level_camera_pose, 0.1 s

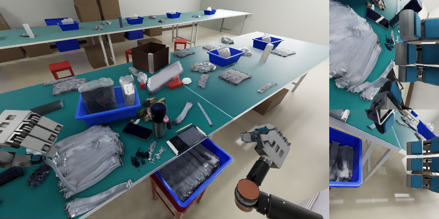R 415 556 445, -27 75 61, -96 -14 -25, 41, tips -100 -62 138, -102 -116 138, -77 -133 134, -50 -149 131. L -377 423 248, 30 94 16, 90 -34 29, 0, tips -98 77 128, -84 90 117, -48 87 89, -24 102 78. Base. Head 0 41. Camera 655, 0 66 75, 100 -1 0
R604639361473575561404486475041t500500500i500500500m500500500r500500500 L406606312530594516590466529000t500500500i500500500m500500500r500500500 B500500500 E500500

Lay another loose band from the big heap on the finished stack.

R604639361473575561404486475043t500499500 L401601310534592517588462528000
